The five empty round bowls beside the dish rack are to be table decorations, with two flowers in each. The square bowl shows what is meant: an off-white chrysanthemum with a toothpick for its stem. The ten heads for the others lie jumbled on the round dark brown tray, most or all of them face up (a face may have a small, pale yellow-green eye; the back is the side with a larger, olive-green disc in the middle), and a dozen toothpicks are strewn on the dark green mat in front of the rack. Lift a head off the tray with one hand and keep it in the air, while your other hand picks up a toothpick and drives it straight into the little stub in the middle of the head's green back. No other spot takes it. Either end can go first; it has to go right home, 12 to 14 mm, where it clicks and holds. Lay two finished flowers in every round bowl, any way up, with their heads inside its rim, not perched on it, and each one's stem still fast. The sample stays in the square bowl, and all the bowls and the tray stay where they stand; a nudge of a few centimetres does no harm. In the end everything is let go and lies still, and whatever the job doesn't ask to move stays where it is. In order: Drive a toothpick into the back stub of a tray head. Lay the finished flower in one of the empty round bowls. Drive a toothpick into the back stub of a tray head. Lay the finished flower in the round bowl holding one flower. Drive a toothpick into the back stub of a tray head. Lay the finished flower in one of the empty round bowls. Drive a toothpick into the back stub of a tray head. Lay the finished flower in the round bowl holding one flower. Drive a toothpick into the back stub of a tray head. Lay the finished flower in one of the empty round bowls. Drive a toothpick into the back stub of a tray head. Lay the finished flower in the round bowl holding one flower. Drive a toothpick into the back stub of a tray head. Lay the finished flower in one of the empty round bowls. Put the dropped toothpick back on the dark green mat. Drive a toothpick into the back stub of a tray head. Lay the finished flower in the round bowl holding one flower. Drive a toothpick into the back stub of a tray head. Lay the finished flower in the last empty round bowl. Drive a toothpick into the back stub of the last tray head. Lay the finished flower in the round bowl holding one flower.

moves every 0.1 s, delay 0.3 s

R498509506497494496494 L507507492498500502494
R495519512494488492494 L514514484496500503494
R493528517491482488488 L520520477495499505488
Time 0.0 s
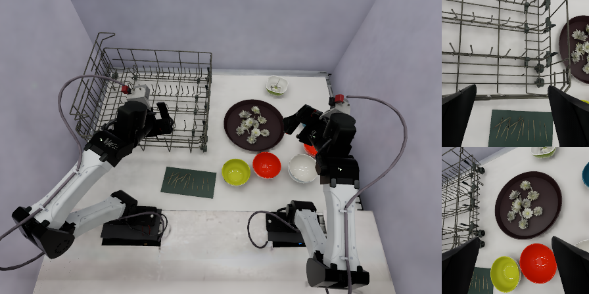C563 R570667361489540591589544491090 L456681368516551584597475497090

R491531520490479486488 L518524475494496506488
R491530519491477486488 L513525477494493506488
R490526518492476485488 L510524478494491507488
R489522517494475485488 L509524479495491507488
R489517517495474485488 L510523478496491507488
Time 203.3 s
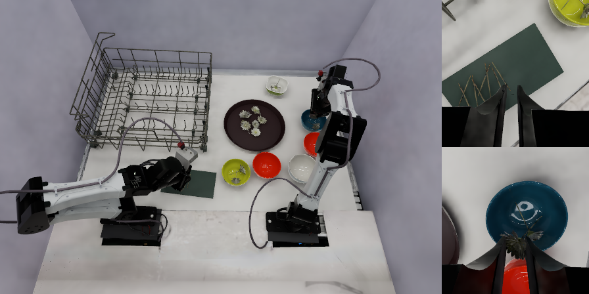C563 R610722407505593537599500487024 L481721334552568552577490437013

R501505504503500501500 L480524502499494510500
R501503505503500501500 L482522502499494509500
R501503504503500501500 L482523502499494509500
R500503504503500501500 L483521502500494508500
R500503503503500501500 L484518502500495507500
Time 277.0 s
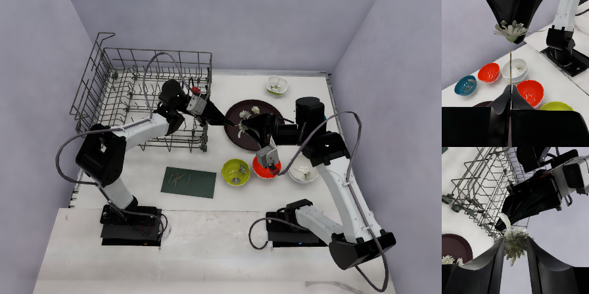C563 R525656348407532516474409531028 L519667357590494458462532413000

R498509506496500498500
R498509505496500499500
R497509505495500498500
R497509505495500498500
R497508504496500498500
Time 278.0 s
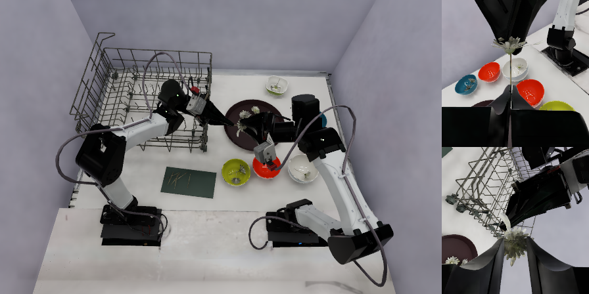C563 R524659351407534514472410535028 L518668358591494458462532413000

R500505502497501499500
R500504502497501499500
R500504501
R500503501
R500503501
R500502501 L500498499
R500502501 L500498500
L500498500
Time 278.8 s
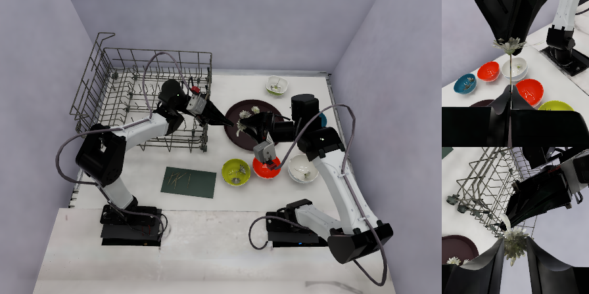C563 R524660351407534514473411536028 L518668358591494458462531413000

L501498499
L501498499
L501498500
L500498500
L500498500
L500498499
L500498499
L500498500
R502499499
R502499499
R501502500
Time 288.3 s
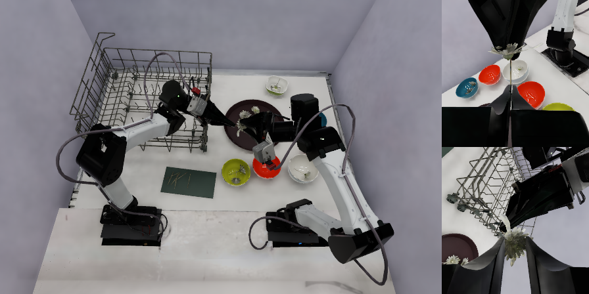C563 R524659351408536515471411535026 L519667357590494457461534414000

R501499497 L498505502
R501500498 L499505502
L499505503
L499506502
L499506502
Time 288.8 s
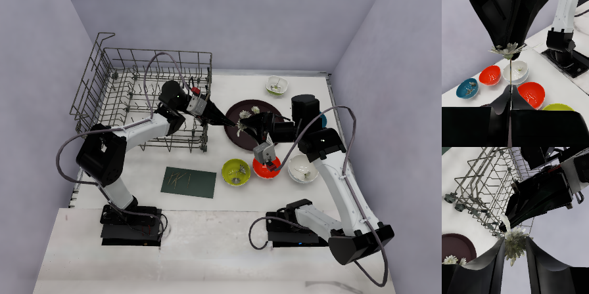C563 R524659351407535515472410534026 L519666357590493457461534414000

L499506502
L499505502
L499505502
L499505502
L499504502
L499504502
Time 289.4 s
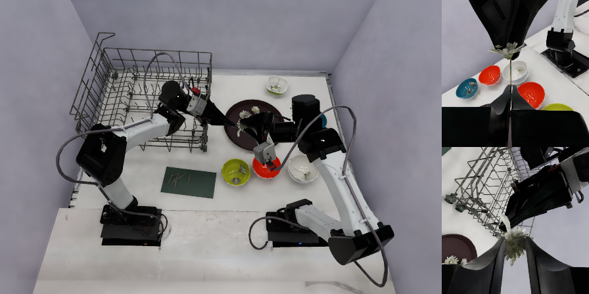C563 R524659351407534515473410535026 L519667356590493457461534414000

L499503502
L499504502
R499501500 L499504502
R498503502498499500500 L500503502
R498503502 L500503502498499501514
R498502502 L500502503499499501513
R498502502 L500502502499500501511
R496493504505498501500 L504502496
R495489506508498502500 L506502493498502501500
R495488507509498502500 L506502493
R495488506509498502500 L505502494
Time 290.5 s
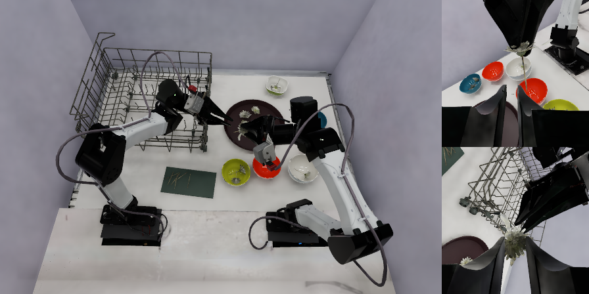C563 R525663349408538513471415543026 L517667359591493460464534413013

R496489505508498502500 L504502496
R498491503506499501500
R498493501504499501500
R499495500
R499496499
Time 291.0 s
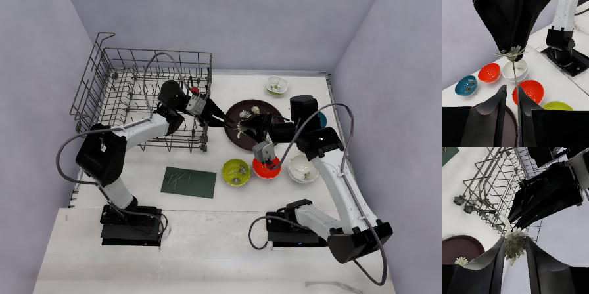C563 R524662351408536514472413540026 L518667357590494458462532413013

R499497499
R500497499
R500497499
R500498499
hold
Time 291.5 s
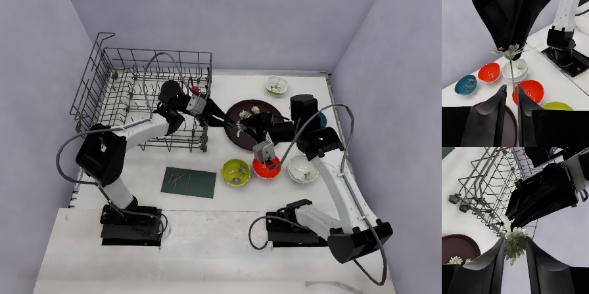C563 R524661352408535515472411537026 L519667358591494458462531413013

R500502499
R500502499
R500502499
R500501498
R500502499
R500502499
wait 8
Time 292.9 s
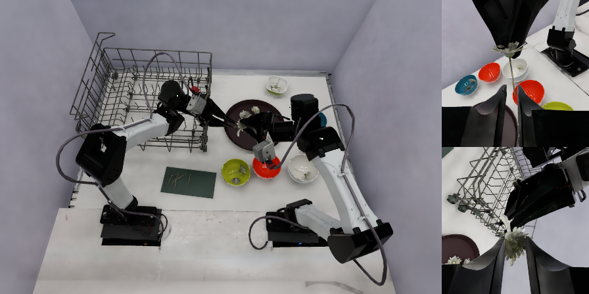C563 R524660352407535515472411537026 L519667358591494458462532413013

R509497495497503499500 L498499497494496502500
R518494490494507498500 L496498493488491503500
R525498491490513497500 L500498483483486505500
R529502493489517496500 L505494475481483505500
R530511496486520495500 L507497473480481507500
R531519501484523493500 L506505477479480508500
R532524504483525492500 L500518486478478511500
R533527505482526492500 L495525490478477513500
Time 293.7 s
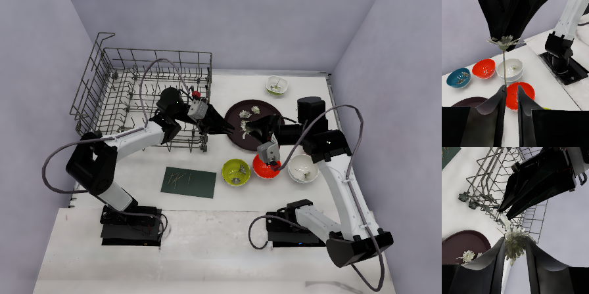C563 R529660348409538519474415546026 L519668351595492469471519406013

R534529505482527491500 L489530491480476514500
R535531505481527491500 L485532490482476514500
R535533504481527491500 L480536490484477515500
R535532504481527491500 L477539492485477516500
R528526503486521493500 L481531497489482512500
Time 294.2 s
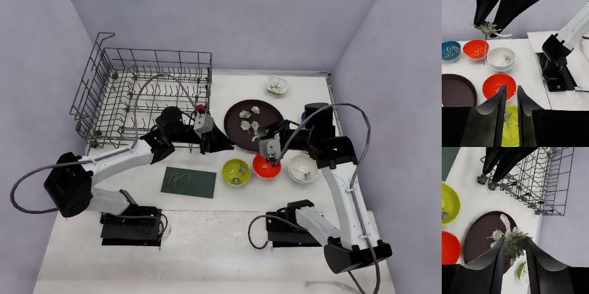C563 R538666348418548532483427566026 L519674341600501492492497400013

R527524503487520493500 L479531498490483512500
R528524503487520493500 L477533498492484512500
R526522503488519494500 L479529496493486511500
R526523503488519493500 L476530494494486511500
R526523502487519493500 L474530495495485511500
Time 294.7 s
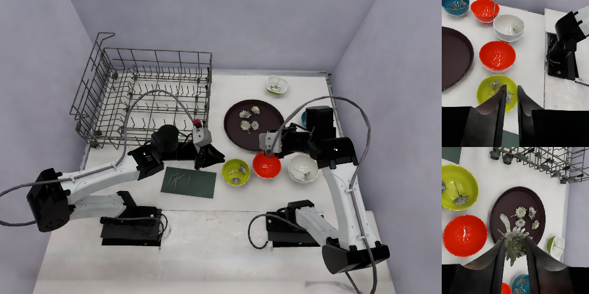C563 R546673349430560539495441581026 L511686337597518513516485402013

R526522502488518493500 L473532496495486511500
R530525503486521493500 L472534496494484512500
R532527503485522492500 L472535498492482513500
R527523502488518493500 L480526499493485510500
R528524501487519493500 L482525501491483510500
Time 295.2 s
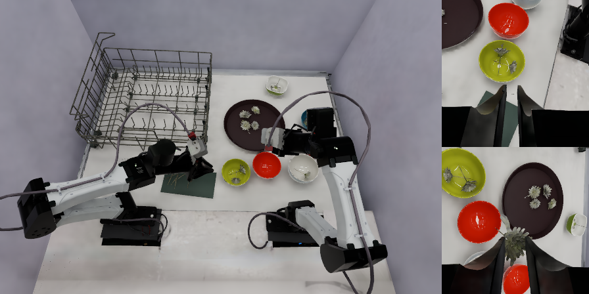C563 R553678349440568543508452588025 L502698333590534527533485407013

R530525500486521492500 L485523503490481509500
R533528500483524491500 L487525502487479509500
R535529500482525491500 L487526502485477510500
R536529499482526491500 L488527503484476510500
R537528498483526490500 L489522504485475509500
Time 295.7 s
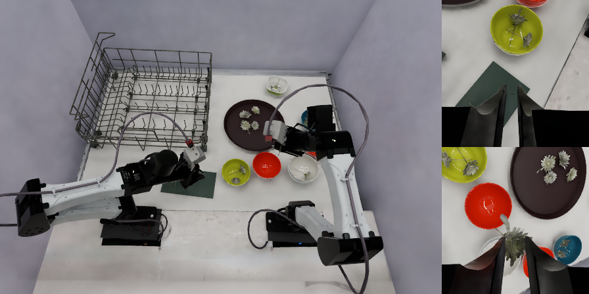C563 R560685350453578541524466591025 L495709331578549538551485415013

R537528497483525490500 L491515505487474507500
R537528496482525490500 L493510505488474506500
R537528496482525490500 L492508506492473505500
R537527495482525490500 L489508507495472506500
R536526495482525490500 L486507508499471506500
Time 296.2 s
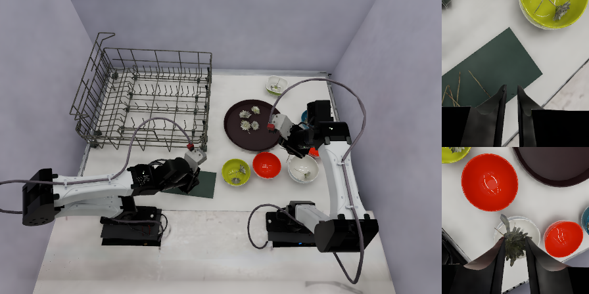C563 R570694351468589534546483587025 L489722330556569545573484434013

R536526494482525490500 L485505509502470507500
R535526494482524489500 L484505510504470507500
R500500500500500500500 L500500500500500500500
R500500500500500500500 L500500500500500500500
R497495500503497501500 L503497499500503497500
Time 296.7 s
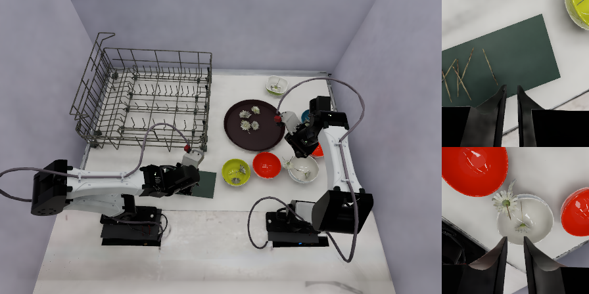C563 R580704351482596520567497574021 L483728330533577555590492457013

R502498500 L504498500
R503500500 L503499501
R504500500 L503499501
R504500500 L503499501
R499500500497500495514 L503499501
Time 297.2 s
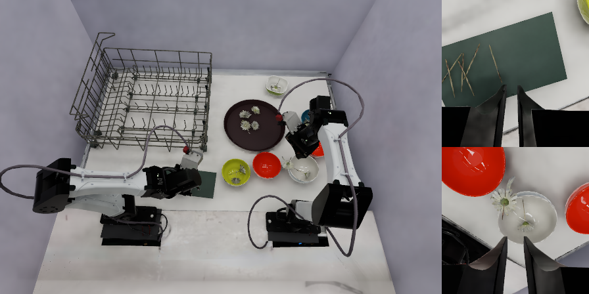C563 R580705351482597518570500572021 L482728330530577556591494460013

R493501500493500491511 L503499501
R490501500490500488508 L503499501
R490500501489502486500 L503499501
R496501500491504487500 L502500501
R500502498493505488500
R504505497496505490500
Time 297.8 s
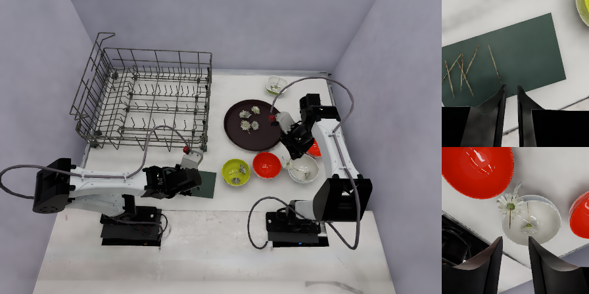C563 R576706352486598511567502575033 L482728330530577556591494460013

R506507498498504492500
R506508499499504494500
R506511499499503495500
R506513499499502495500
R506514499499501495500
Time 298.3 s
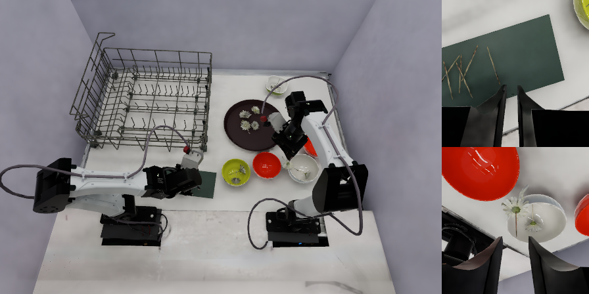C563 R574708352494600503568502573033 L483728330531577556591493460013

R506514499500501496500
R505514499500501496500
R505511499500501496500
R505507500501501496500
R505504500501501496500
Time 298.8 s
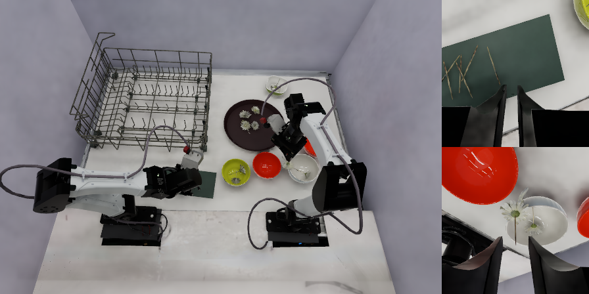C563 R574711352495600503569502572033 L483728330531577556591493460013

R505504499500501496500
R505504498500501496500
R505504498500501496500
R505503498500501497500
R504501499
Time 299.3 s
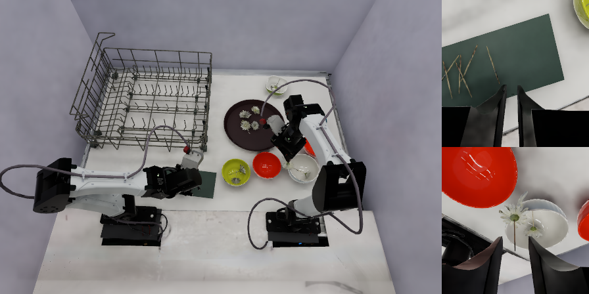C563 R574713352495600503569501572033 L483728330531577556591493459013

R502499500
hold
hold
hold
hold
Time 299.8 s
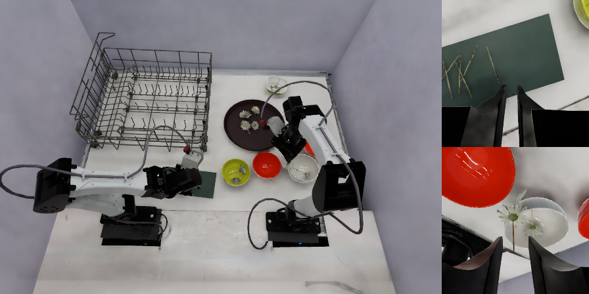C563 R575714351497600503569500572033 L483728330531577556591493459013

R499499499500500500483
R498499498500500500483
R498499498500500500472
R499499498500500500483
R499499499500500500490
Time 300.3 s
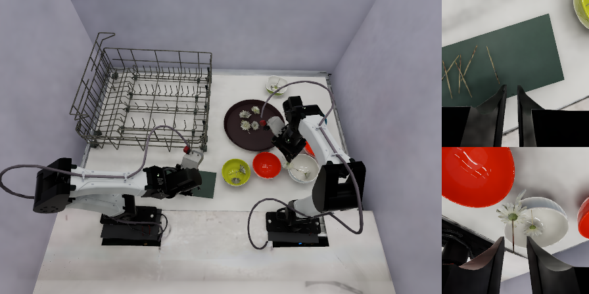C563 R575714351498600503570500572029 L483728330531577556591493459013

hold
hold
hold
R500496499
R500493499
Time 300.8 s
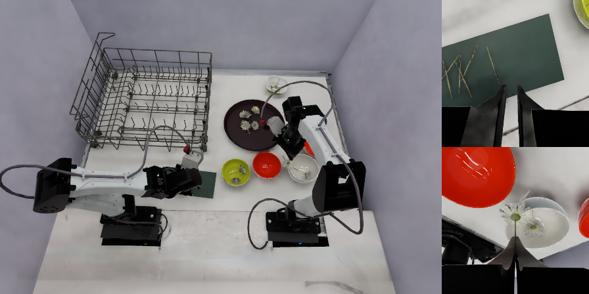C563 R575713351498600503570499572001 L483728330531577556591493459013

R500489499
R500486500
R500483502
R500481504
R500484504
R500488503
R500492503
R500493503
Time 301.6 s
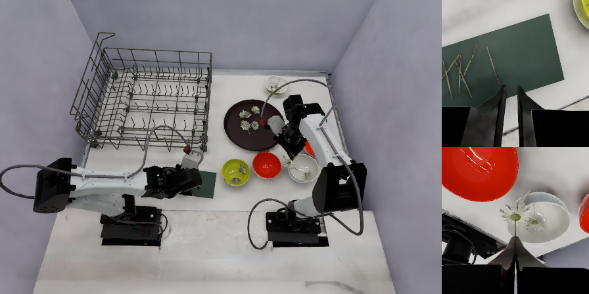C563 R575710351498600502570500572001 L483728330531577556591493459013

R500493504
R500493504
R500494504
R500496503
hold
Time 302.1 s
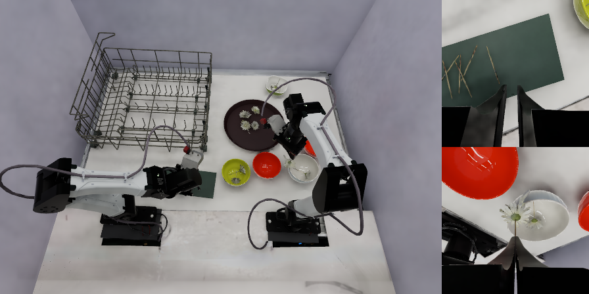C563 R575709350498600502570500572001 L483728330531577556591493459013

hold
hold
hold
hold
R507501497 L499501501500498501500
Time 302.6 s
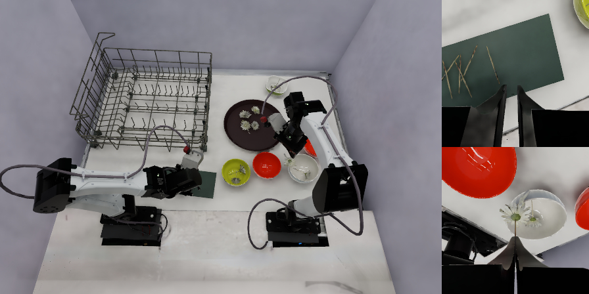C563 R575708351498600503570500572001 L483728330531577556591493459013

R513501494 L498503502500496501500
R519501491 L497504502501494502500
R522502487 L496503504501492501500
R522504484 L496502505502491501500
R521507483497497500500 L496501507503491501500
R517510485496497500500 L495501507504491502500
R514513486496496500500 L496500507504491502500
R509517489496496500500 L496499507505491501500
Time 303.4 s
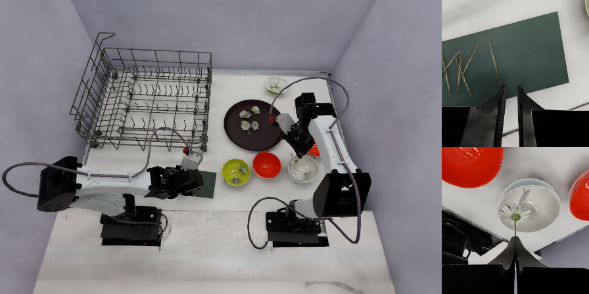C563 R581706350498600506571497570001 L482731330526579556594494465013

R506520491497497500500 L497498507505491501500
R503522495 L497497507505491501500
R502524498 L497498508505491501500
R502523499 L497497508505492501500
R502521500 L498497507505492501500
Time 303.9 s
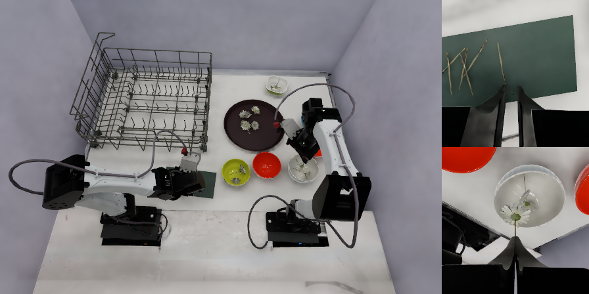C563 R586709346498600503570499571001 L480733331519579559596497473013

R502518501 L498496507505493501500
R502514501 L499495506504495501500
R501513500 L498494506504495501500
R501515499 L499494506504496501500
R501517497 L498495506505495501500
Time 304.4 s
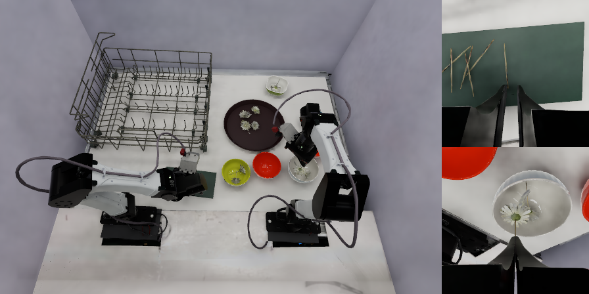C563 R586715346498600502570499572001 L479735332513578561598499481013

R501517497 L498496506505495501500
R501513498 L498495506505496501500
R501510498 L499494505504497501500
R501509498 L499493505504498501500
R501509497 L499493505504499501500
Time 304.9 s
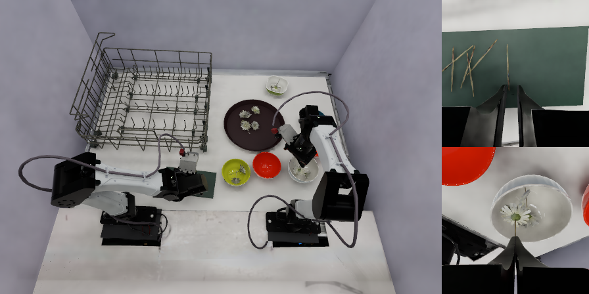C563 R586717346499600503570499572001 L479736332510578562599500485013

R501509496 L499494505504499501500
R501507496 L499494504503499501500
R501504498 L500496503
L500498501
hold
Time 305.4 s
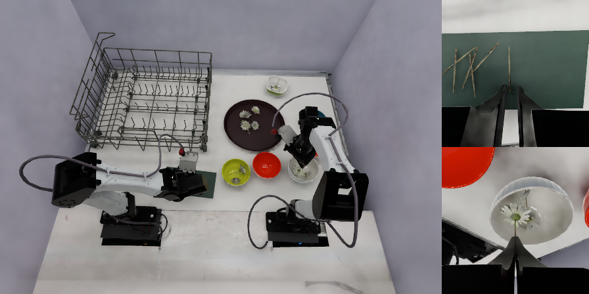C563 R586719346499600503569499572001 L479735333509576564599500486013

hold
hold
hold
R499501499500500501526
R499501500500500501526
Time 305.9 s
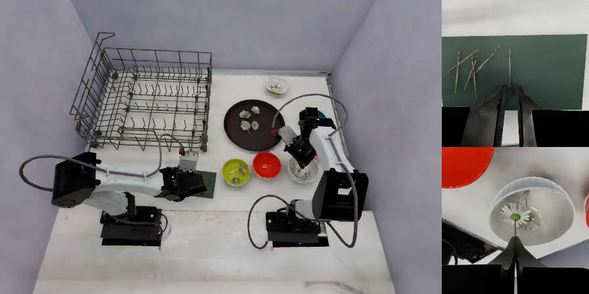C563 R586720346499600503569499572001 L479734334508575565599501487013

R499500500500500501522
hold
hold
hold
hold
R499482502
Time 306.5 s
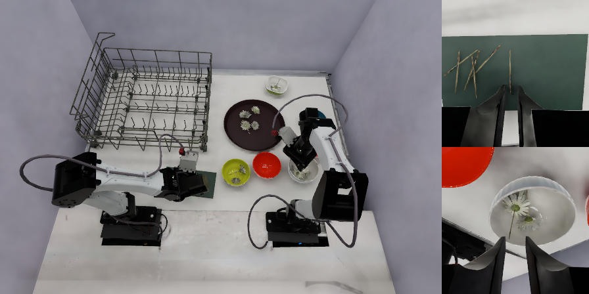C563 R586720345498600503569499572026 L479734334508575565599501487013

R499465504
R491463517502498503531
R483471528503497504531
R483488520500497504523
R479500521499497505500
R477503526501498505500
R473503537503497505500
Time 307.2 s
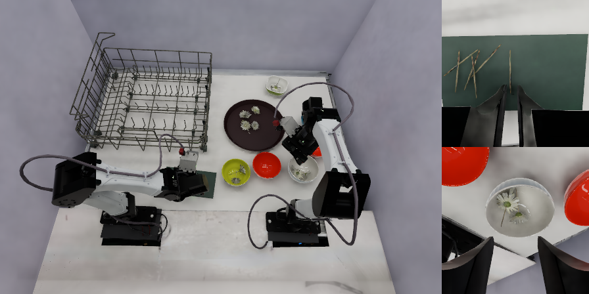C563 R585711352496600507568497573056 L479734334508575565599501487013

R477502533504498504500
R477503535505499505500
R476502537506499505500
R472503544507499506500
R476502537506499505500
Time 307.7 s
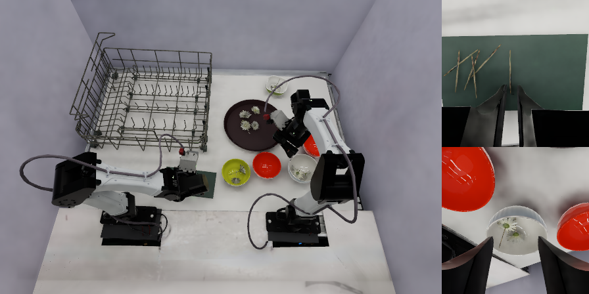C563 R578713359491600504564502577057 L479734334508575565599501487013

R476503536506499505500
R475502538506499506500
R470503545507498506500
R475502536506498505500
R475503535506498505500
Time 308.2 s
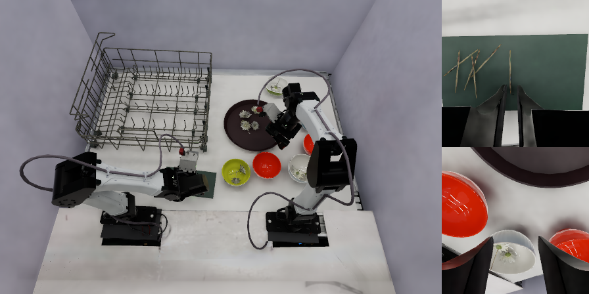C563 R572717370487599507562503579057 L479734334508575565599501487013

R474502537506498506500
R469503545507498507500
R474502536506498506500
R473503535505498506500
R472502536505498506500
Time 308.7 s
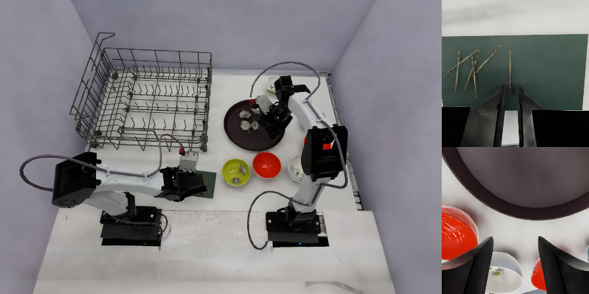C563 R564719383481598511558502581057 L479734334508575565599501487013

R470502542506498507500
R474503532505498506500
R477505525504498505500
R480504522504499505500
R479503525505499505500
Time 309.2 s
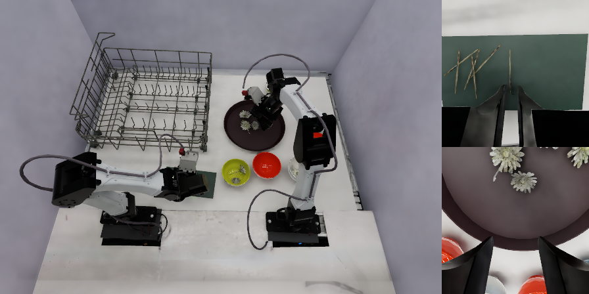C563 R556723396475596514555502584057 L479734333508575565599501487013

R480504523504499504500
R483502518504499503500
R486502514503500503500
R488503511503500503500
R489504510503500503500
